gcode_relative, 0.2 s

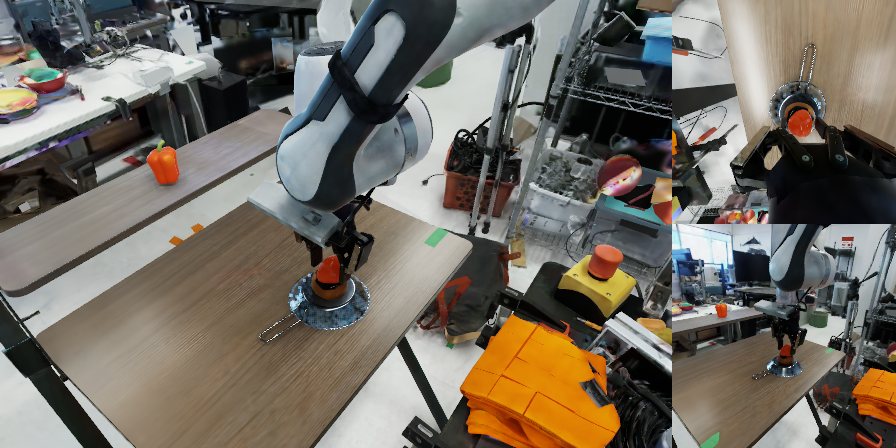R 600 1 71, 0 0 -100, 100 0 0, 56. Camera 254 406 586, 50 -60 -62, -77 -64 0

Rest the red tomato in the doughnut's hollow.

G91 G1 X-1.1 Y-0.5 Z9.3 A0.0 B0.0 C0.0 S72.0
